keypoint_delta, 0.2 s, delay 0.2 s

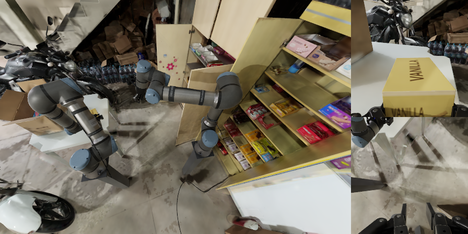R -205 665 635, -22 97 9, 50 4 87, 35. L -759 1089 755, -55 37 75, 81 -1 59, 79. Camera 1188, 8 80 60, 100 -10 0

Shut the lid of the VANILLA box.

R500500500498500496502500504 L470535481462502480502501488
